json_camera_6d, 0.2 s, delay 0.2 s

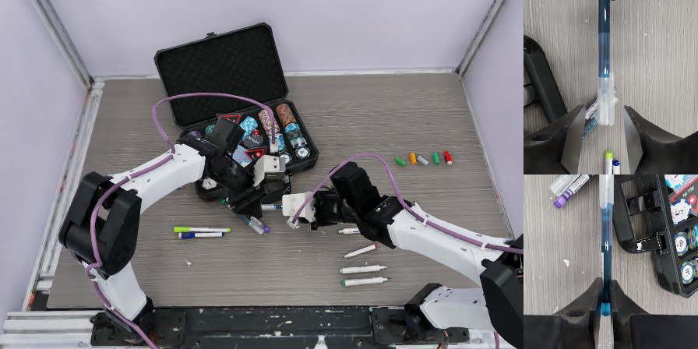R 100 74 940, -69 4 73, -2 -100 3, 9. L -4 73 953, 72 46 51, 1 74 -67, 35. Camera 951, -3 -50 -86
{"right": {"position": [0.100, 0.074, 0.940], "rotation": [-0.728, -0.007, -0.685, -0.020, -0.999, 0.031], "gripper": 0.009}, "left": {"position": [-0.004, 0.073, 0.953], "rotation": [0.690, -0.491, -0.532, 0.006, 0.739, -0.673], "gripper": 0.035}}

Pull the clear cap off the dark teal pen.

{"right": {"position": [0.100, 0.074, 0.940], "rotation": [-0.728, -0.007, -0.685, -0.020, -0.999, 0.031], "gripper": 0.000}, "left": {"position": [-0.001, 0.073, 0.953], "rotation": [0.690, -0.486, -0.536, 0.005, 0.744, -0.668], "gripper": 0.000}}
